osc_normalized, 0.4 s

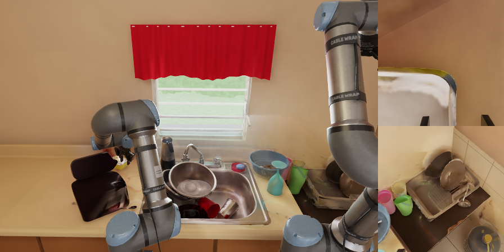R 289 -558 712, 43 -37 -82, -65 -76 0, 87. L 683 494 54, 20 11 -97, -39 -90 -18, 48. Camera -640 66 875, 92 2 -40, 2 -100 0

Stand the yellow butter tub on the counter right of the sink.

[0.000, 0.000, 0.000, 0.000, 0.000, 0.000, -0.99, 0.006, 0.003, -0.030, 0.000, 0.000, 0.000, -0.11]
